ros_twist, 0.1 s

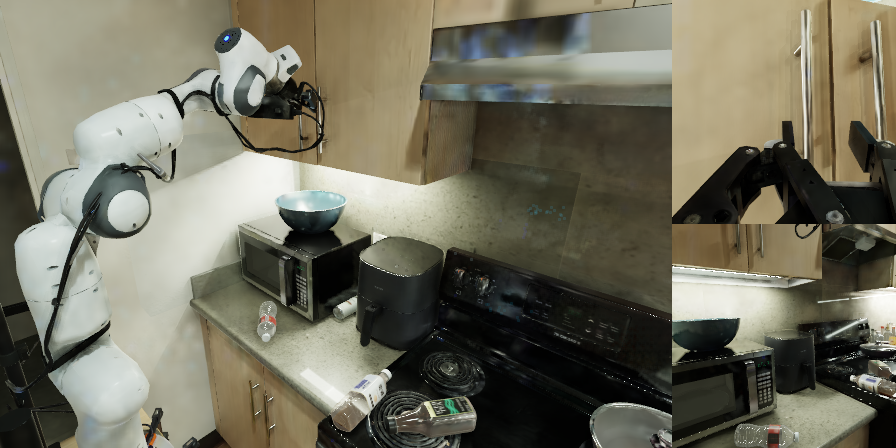R 692 130 780, 86 19 -47, -22 98 0, 48. Camera -125 -718 852, 70 62 -35, 67 -75 0

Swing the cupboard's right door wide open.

twist: {linear: {x: 0.065, y: 0.011, z: -0.047}, angular: {x: 0.00, y: 0.00, z: 0.00}}
gripper: {position: 0.048}
